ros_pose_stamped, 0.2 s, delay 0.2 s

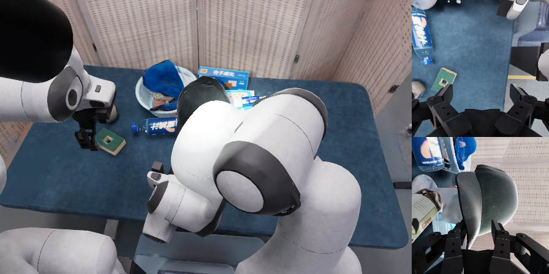R 403 1 181, 97 -21 -9, 9 -2 100, 38. L 330 256 309, -2 -3 -100, -100 -3 2, 85. Camera -100 -71 996, 54 4 -84, 7 -100 0
right_pose: {position: {x: 0.4029, y: 0.0011, z: 0.1809}, orientation: {x: 0.575, y: 0.463, z: 0.422, w: 0.526}}
right_gripper: {position: 0.0375}
left_pose: {position: {x: 0.3300, y: 0.2557, z: 0.3091}, orientation: {x: 0.718, y: -0.696, z: 0.003, w: 0.015}}
left_gripper: {position: 0.0849}

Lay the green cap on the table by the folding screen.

right_pose: {position: {x: 0.4028, y: 0.0015, z: 0.1822}, orientation: {x: 0.575, y: 0.463, z: 0.423, w: 0.526}}
right_gripper: {position: 0.0004}
